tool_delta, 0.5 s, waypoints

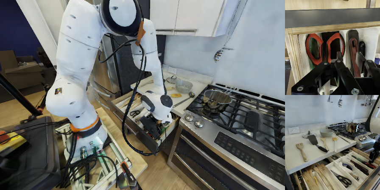R 51 625 450, -18 96 24, -63 -29 72, 27. Camera 567, -1 58 82, 100 2 0

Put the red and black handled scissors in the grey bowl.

R502497545500500500499
